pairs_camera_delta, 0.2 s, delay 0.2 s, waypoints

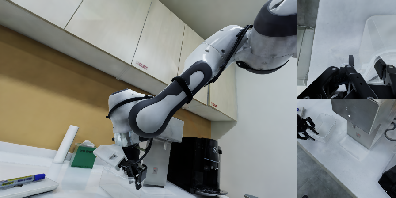R -51 313 453, 13 98 14, -72 0 69, 40. Camera 194, 22 -91 36

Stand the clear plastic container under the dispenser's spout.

position x=+1 y=-3 z=-1 rotation rx=-0.1 ry=-0.3 rz=+0.1 grip=+1
